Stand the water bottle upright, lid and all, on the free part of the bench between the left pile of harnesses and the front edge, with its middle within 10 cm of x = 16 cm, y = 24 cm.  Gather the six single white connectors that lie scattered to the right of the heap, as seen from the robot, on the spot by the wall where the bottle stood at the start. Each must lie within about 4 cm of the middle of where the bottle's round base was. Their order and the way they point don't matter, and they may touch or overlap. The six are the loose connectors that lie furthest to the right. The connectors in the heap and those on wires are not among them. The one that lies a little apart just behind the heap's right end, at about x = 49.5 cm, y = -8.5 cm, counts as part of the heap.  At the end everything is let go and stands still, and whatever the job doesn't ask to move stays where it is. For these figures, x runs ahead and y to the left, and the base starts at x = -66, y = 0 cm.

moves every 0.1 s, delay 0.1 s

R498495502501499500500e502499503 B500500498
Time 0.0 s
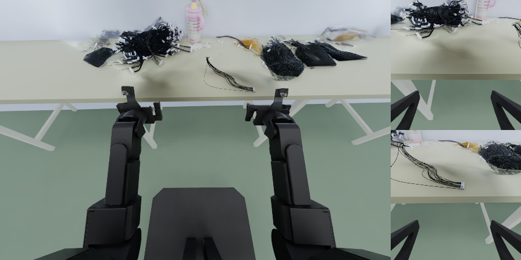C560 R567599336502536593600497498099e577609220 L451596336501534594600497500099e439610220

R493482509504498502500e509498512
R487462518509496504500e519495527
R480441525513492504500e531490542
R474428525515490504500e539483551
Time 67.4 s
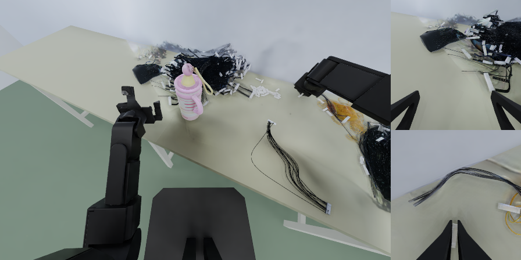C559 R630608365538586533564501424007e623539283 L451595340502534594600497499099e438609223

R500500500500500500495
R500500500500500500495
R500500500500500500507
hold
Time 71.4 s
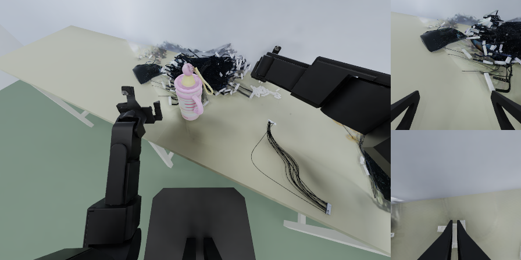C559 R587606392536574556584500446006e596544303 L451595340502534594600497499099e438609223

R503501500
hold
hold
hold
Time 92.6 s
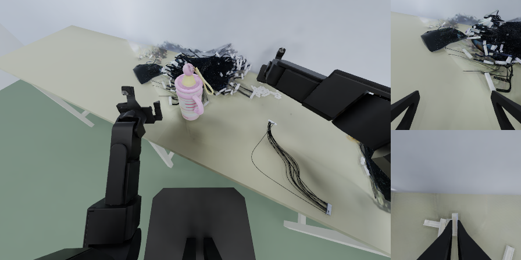C559 R591607389529574561591499458006e605549295 L451595340502534594600497499099e438609223

R500496503
R500495503
R500496502
R500496502
R500497502
R501498501
hold
R501499500500500500514
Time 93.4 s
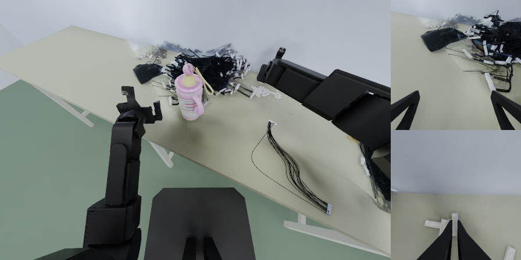C559 R591606389528574561591500458006e605549295 L451595340502534594600497499099e438609223

R501499500500500500508
hold
hold
hold
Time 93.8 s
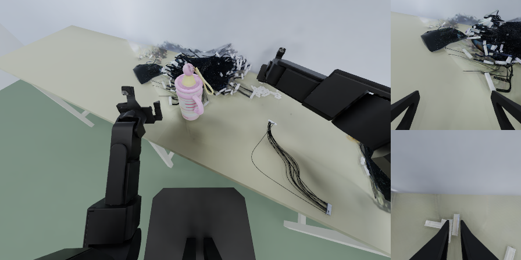C559 R591606389528574561591500458015e605549295 L451595340502534594600497499099e438609223

hold
hold
R504487497500500500513
R507475494500500500513
R518474487501506500507
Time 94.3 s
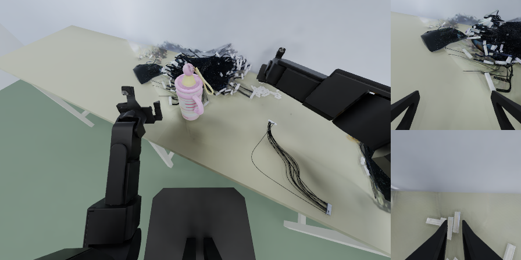C559 R590605388527575560591501459023e606549295 L451595340502534594600497499099e438609223

R529482480500512501500
R523495478498510502500
R522498478498510502500
R525502473497512502500
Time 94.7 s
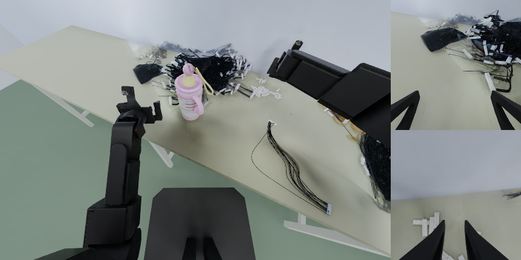C559 R599597382534576556584502446027e612545292 L451595340502534594600497499099e438609223

R528502472498512502500
R529501472498511502500
R529500472498512502500
R528500473498512502500
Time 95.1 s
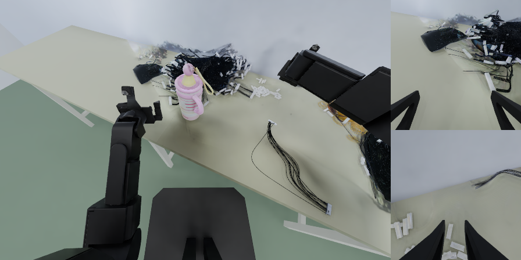C559 R610597372541579547573503432027e617545287 L451595340502534594600497499099e438609223

R527500473497512502500
R528500472497512502500
R528500473498512502500
R529500472498512502500
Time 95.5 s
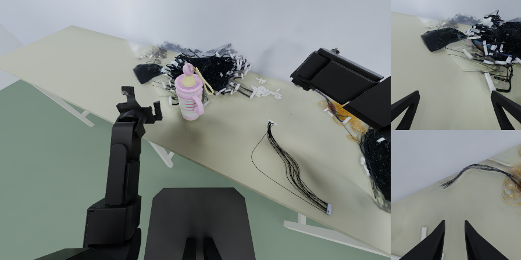C559 R620595363545581537559503420027e622544282 L451595340502534594600497499099e438609223

R529500471497512502500
R529499472497512502500
R530499472498513501500
R530509471498513501500
